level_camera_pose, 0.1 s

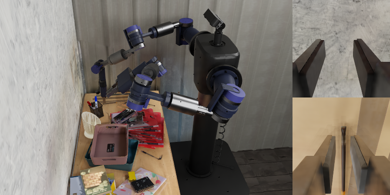R -310 1301 1857, -1 100 0, -18 0 98, 14. L -209 944 1418, -78 61 -10, 13 0 -99, 28. Camera 1333, 0 56 83, 100 0 0
R423825714499600500482500598014 L448736605422561490513500401028

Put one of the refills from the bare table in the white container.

R422826714499600501481499598013 L448737605422562490512500401027
